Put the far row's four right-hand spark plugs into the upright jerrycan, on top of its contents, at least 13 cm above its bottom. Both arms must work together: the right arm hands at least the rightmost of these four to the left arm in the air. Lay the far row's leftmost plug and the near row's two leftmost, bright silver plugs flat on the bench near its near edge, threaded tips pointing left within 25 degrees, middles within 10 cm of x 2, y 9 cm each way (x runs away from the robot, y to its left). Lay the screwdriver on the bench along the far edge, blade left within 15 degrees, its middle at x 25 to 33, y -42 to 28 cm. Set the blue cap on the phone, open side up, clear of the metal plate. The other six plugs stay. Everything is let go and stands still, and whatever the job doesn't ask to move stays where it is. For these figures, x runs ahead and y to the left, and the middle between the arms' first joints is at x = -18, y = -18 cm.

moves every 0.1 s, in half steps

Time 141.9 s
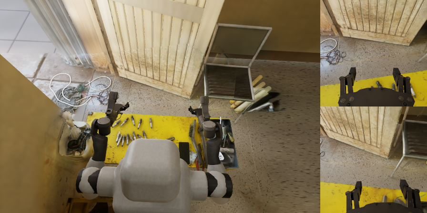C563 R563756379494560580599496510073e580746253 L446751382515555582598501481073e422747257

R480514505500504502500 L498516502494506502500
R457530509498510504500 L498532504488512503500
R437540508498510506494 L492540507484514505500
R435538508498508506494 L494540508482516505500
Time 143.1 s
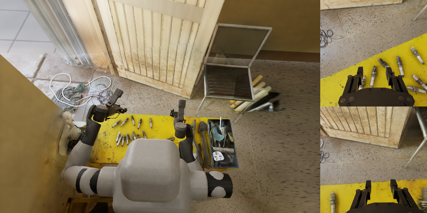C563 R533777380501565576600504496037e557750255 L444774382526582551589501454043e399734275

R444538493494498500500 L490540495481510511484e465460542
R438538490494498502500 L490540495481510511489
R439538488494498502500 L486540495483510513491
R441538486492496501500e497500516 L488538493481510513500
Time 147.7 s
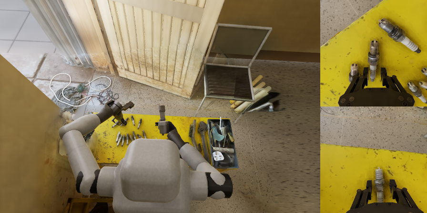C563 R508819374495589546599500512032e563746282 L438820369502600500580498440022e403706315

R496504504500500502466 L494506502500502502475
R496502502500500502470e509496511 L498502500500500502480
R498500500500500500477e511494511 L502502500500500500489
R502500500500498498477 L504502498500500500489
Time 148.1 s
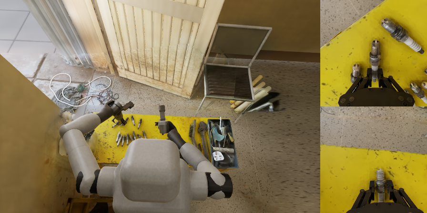C563 R507819374494589546599500512023e563745284 L437820370501600500580499439011e403705316

R498470500500498500477 L502470498500500500489
R498438500 L500438496e474460498
R496412502 L502410506e466444498
R498406502 L498402508
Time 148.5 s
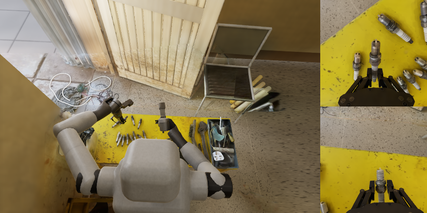C563 R508807374495589545599499513023e564746283 L437808369501600499580499440011e399699315

R496440502 L500440506
R492478501 L502478506
R496500494
R496502496
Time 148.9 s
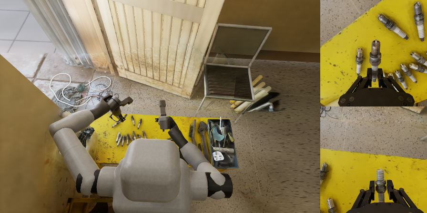C563 R508802374494589546599500512023e563746283 L437803370501600500580499439011e397696314

R496500496
R496500498
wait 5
R486486497500502508490 L486474499504494496490
R474474496499502518490 L470448500508488493490
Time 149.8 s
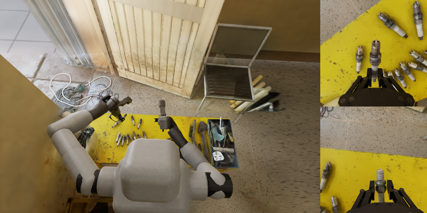C563 R505800374491589545599504512024e563746282 L436800369503600502581499442012e394695312

R478478497501502516490 L472454504508490495490
R484482497501502514490e520498501 L476454503508490497490
R482482495499502516490e522496503 L472444496510488495490e462460464
R482474499501500516490 L460434500512486495490e455452453
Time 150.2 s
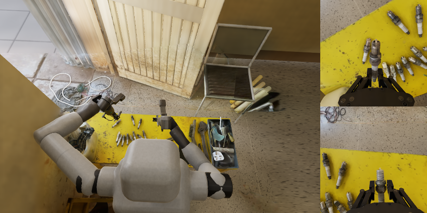C563 R501797373482587545598514511024e565746282 L431791369506600507585499448012e387690305

R488480501501500510490 L470456500508492499490
R488484499501502512490 L474458496508490499490
R482482495499502516490 L469450490510486497490
R478476495499502518490 L458438491512484497490
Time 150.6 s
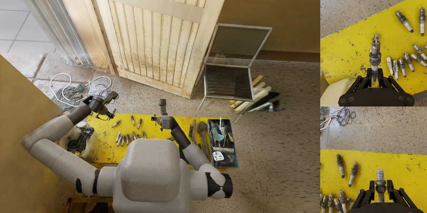C563 R497792372472585545596525511024e566746281 L423780367507599515590501457012e380684296

R488484499501502510490e514498503 L474458496508490499490
R486484497501500512490e516496501 L476458493508490500490
R482480497501500514490 L469450484510486501490
R478474499501502518490 L457440483512484501490
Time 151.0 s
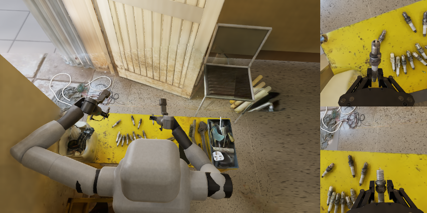C563 R493787372464581546593535511024e568746280 L417771365505598522594503465012e375681286

R486486497499502512490 L475460490508490499490
R486484497501502512490 L475462488508490500490
R480478497501502516490 L465454480508484502490
R478476495501500518490 L455444475510482503490
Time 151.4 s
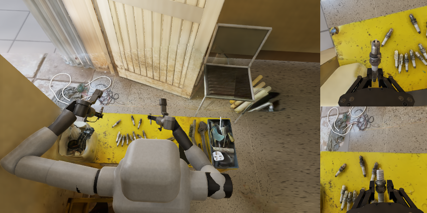C563 R489783371456577547589544511024e568746279 L410762361502596527597505475012e372679276

R488486497501500510490 L473462486508490502490
R488486497501502510490 L473466482506488502490
R482480497501502516490 L466460472506484504490
R478474497501502518490 L454450467508480506490
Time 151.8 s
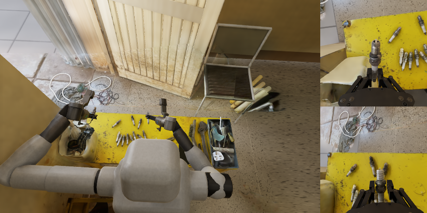C563 R485779370449572548585552511024e568747277 L403754356496595531599509486011e371678266

R488486497501502510490 L473468480506488502490
R482482497501502514490e508500495 L473472476504488504490
R472472494503500522490e508500493 L464466464502484506490
R480478495503500516490 L470470472504488504490
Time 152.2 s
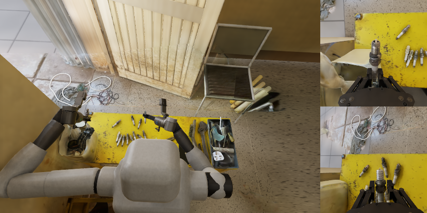C563 R481775370442566549579561511024e569747276 L397749350490594531599512495012e371678258

R480478495501502516490 L468474470504488504490
R472468496503502524490 L462476460500484506490
R464460494504502528490 L457478451498482508490
R466464494504502526490 L457482449498484508490
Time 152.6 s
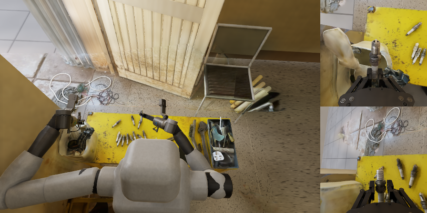C563 R474768369432553551567573512024e568748272 L389744341482594530598517506011e372678248

R464464494504502526490 L459492443496486506490
R466464494504504528490 L460498441494486506490
R466464492504504528490 L462506441492486505490e513460459
R466466492504502526490 L464512442490488503490e514450465
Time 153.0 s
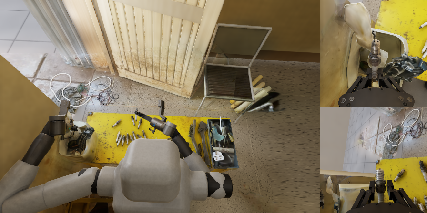C563 R467760368424537554551585514024e566749269 L381743330476594524597520515012e375674239

R466466492506502526490 L464524438488490503490
R468468494506504526490 L466530440488490503490
R466470492504504524490e495502492 L471540444486492501490e511468485
R466470492504504524490e494500496 L473546448486494501490e508466493
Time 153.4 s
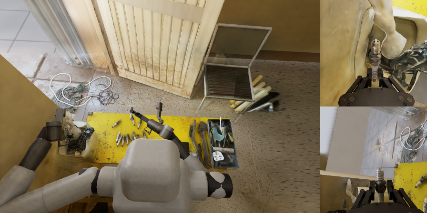C563 R461753367421522557537592516024e564749266 L376748320474595516596523519012e377669234

R467470490506502524490 L473556456488494501490
R468470494506504524490 L480560469492496500490
R480486495503502516490 L491542481
R484490495503502512490 L495536492e497488516
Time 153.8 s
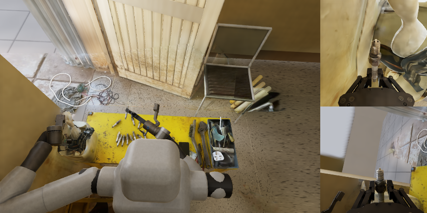C563 R455747366420505559521596520024e561750265 L371759314473596510595525520012e377667235

R486486497505504512490e501500508 L492538500e495488522
R482484495503502514490e503498512 L492540496
R486490495503500510490 L494534496
R488490499503502508490 L496526496
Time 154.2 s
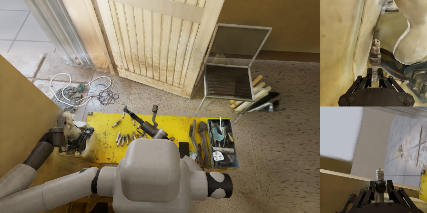C563 R452744365420497560513597523024e561750266 L370765314473596510595525520012e376666238

R488488499503502508490 L496520498
R488488497503502510490 L498518498
R490492497503502508490e505498512 L498516498
R490494497501502508490e509498517 L498516498
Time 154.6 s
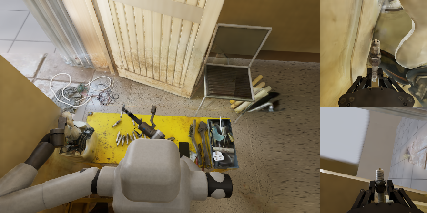C563 R450741365422490562507597524024e559750267 L370768314473596510595525520012e375666239

R492492498504500506490 L496516498
R496496498 L498510498500498500514
L500504498500498500511
L500500498498500500509
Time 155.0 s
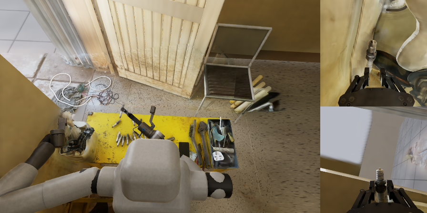C563 R449741364422488561505597525024e560749268 L369769314473596510595525520021e375666240

Re513496517 Le500492506
Re513496517 Le500492506
hold
hold
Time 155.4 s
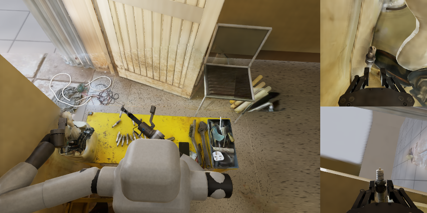C563 R449740364422488561505596526024e561749270 L369769314473596509595525520022e375665240

hold
hold
hold
hold
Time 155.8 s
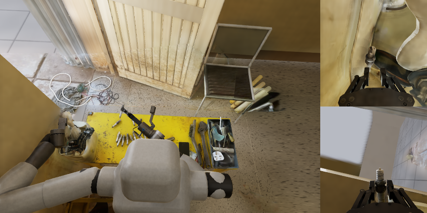C563 R449740364422488561505597526024e561749270 L369769314473596509595525520022e375665240

hold
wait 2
L510468501
L518436501
L529414512504502498506
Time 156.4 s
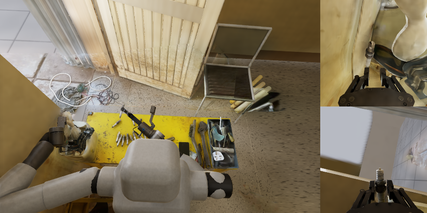C563 R449740364422488561505597526024e561749270 L371764313474596508595524520022e376664238

L539408518504504496506
L548432529505508490510
L552458539505510484506e497484516
L556476542505512480507e495486524
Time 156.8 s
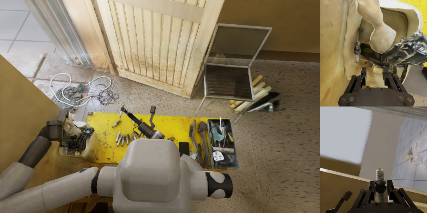C563 R449740364422488561505597526024e561749270 L381750318482598512597516517032e377662237

L552486537503512480500
L556490538505510478500
L558490540509510479500
L560488540515512477500e500500504
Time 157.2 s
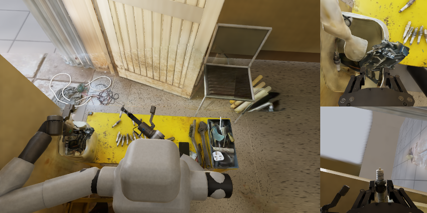C563 R449740364422488561505597526024e561749270 L394748327501598518600498508036e375664240

L560488536516512475500e502496498
L558486530516512475500
L558484530520512473500
L560482530520512473500
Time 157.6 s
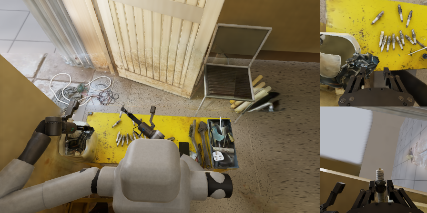C563 R449740364422488561505597526024e561749270 L407744334521593530598479498036e376665239

L560480528518514473500
L560478528516514473500
L558478530514514473500e495502512
L558480532512514473500e493502524
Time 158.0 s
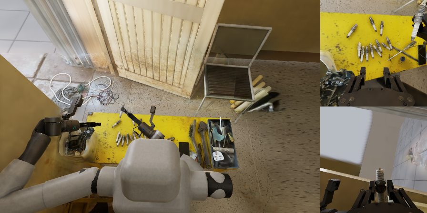C563 R449740364422488561505597526024e561749270 L419740340542583537591461484036e375667241

L556482530508516474500
L558482530506516474500
L558482532504514474500
L533490518503508486500
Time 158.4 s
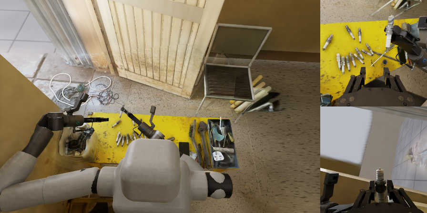C563 R449740364422488561505597526024e561749270 L430736346560573534580447474036e373670248

L529494516501506490500
L535492518501508486500
L539492520501510486500
L519496513500506492500
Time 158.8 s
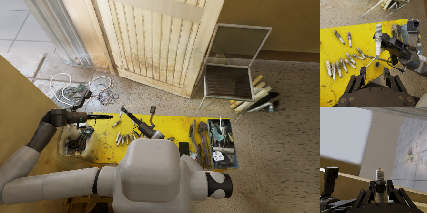C563 R449740364422488561505597526024e561749270 L437735349567567532574440469036e371673253

L518504507
L516508507
L520510505498502498500
L516510503
